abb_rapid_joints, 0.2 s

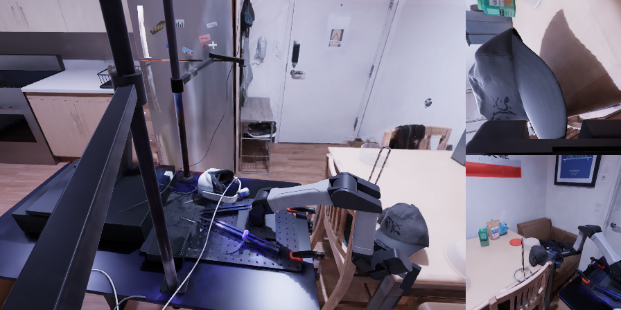R joints -16 150 71 41 -60 53, 465 40 41, 61 73 -32, -17 -27 -95, 15. Camera -4 -630 831, -11 83 -54, 99 13 0
MoveAbsJ [-15.7,150.4,71.0,40.7,-60.1,52.8], vmax, fine, tool0;
g_MoveTo 15.1;

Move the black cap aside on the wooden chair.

MoveAbsJ [-15.3,146.4,69.5,41.9,-59.2,56.9], vmax, fine, tool0;
g_MoveTo 0.0;
